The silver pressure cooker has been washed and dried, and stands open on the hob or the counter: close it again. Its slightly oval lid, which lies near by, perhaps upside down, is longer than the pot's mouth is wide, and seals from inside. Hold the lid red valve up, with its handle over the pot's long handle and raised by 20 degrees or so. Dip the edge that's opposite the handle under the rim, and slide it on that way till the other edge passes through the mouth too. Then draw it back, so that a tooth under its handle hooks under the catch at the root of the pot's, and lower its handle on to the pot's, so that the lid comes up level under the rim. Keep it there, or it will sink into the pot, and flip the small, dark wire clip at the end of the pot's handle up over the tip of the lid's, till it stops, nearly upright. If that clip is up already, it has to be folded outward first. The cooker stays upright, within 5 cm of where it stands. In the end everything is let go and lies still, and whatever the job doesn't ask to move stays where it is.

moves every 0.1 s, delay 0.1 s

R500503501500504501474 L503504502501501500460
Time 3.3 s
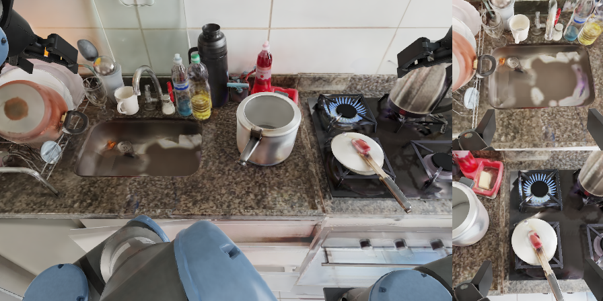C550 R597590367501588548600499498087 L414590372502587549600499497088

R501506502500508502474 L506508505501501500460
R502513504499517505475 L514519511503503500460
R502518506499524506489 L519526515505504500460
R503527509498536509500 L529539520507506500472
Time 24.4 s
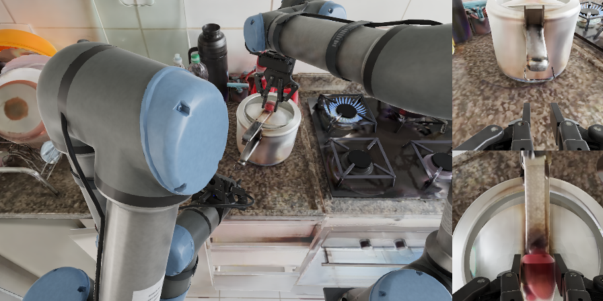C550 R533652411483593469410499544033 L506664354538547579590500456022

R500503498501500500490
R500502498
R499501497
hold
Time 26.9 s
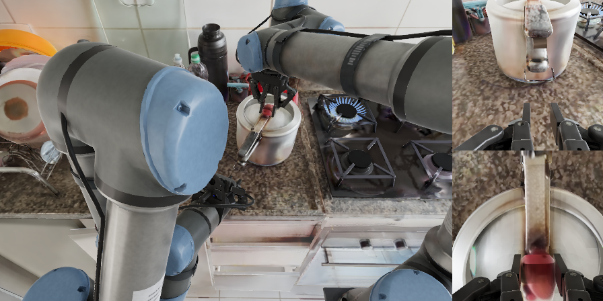C550 R531652406491599486410498544033 L506664354538547579590500456022

R500492500509500496490
R500493500508500497490
R500494500507500497490
R499496499506500497490
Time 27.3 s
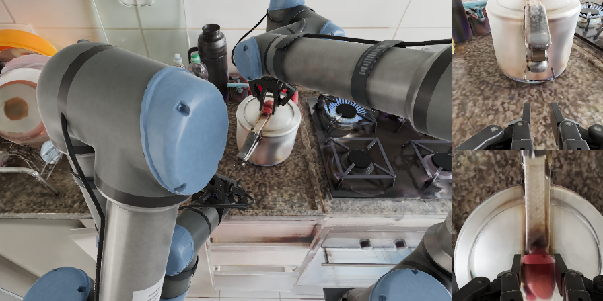C550 R531649406497600497410498544033 L506664354538547579590500456022

R500496499506500497490
R500497500504500498490
R500497500503500499490
hold
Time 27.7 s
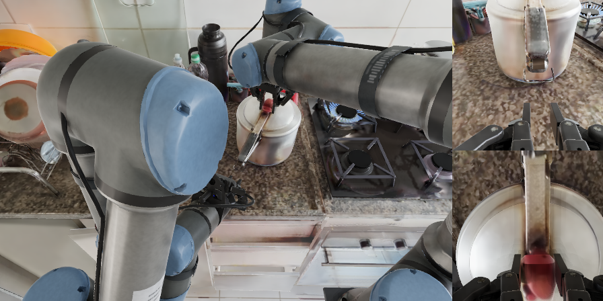C550 R531648406500600504410498544034 L506664354538547579590500456022

hold
hold
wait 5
L502501504502500499500
L503501509504500498500
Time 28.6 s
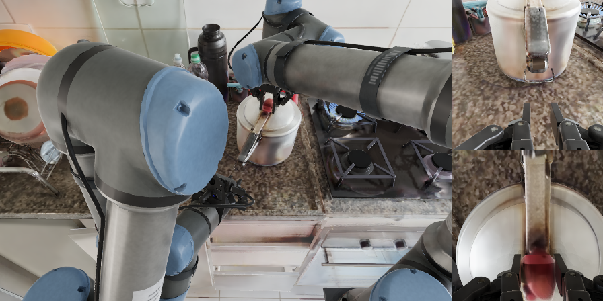C550 R531648406500600505410498544033 L506664354538547579590500456022

L505499513505500498500
L506495514503499499500
L505495510
L502492505
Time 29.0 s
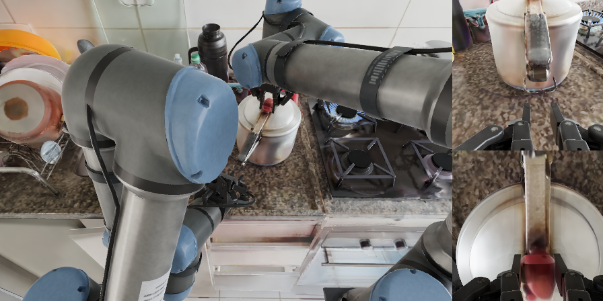C550 R531647406500600505410498544033 L508664358539543581590500457022

L500491501
L498487498
L497488496
L497487494
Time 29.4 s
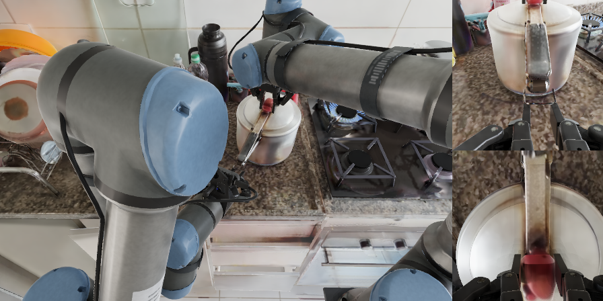C550 R531647406500600505410498544033 L508661358539543582590500457022

L497486495
L499485498
L500486501
L502488505
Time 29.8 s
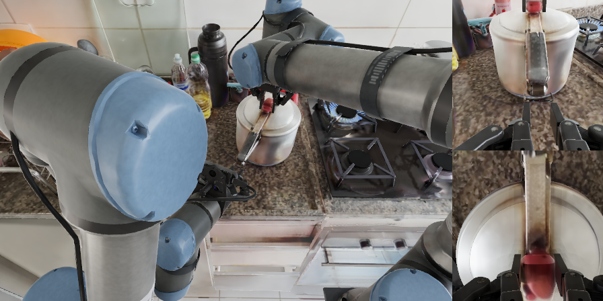C550 R531647406500600505410498544033 L507656357539543582590500457022

L503489506
L503491507
L502492506
L502495505
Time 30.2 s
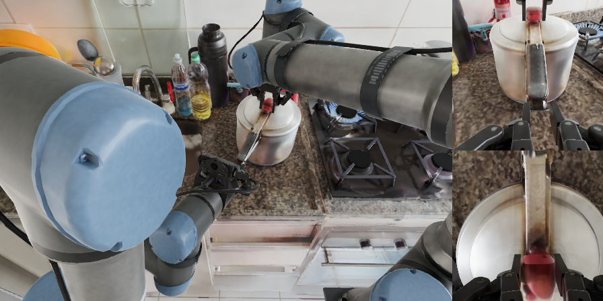C550 R531647406500600505410498544033 L508653359539543582590500457022

L502496505
L501498504
L500498503
L499499499
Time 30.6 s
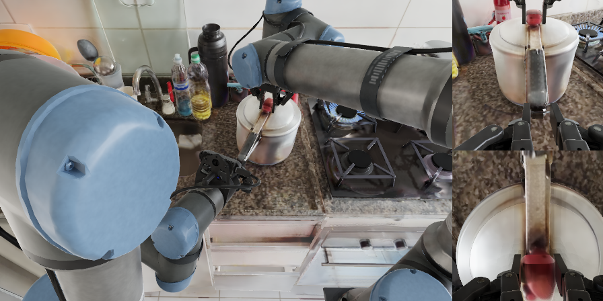C550 R531647406500600505410498544033 L509652360539543582590500457022

L497500495
L496502492
L496502492
L496502493
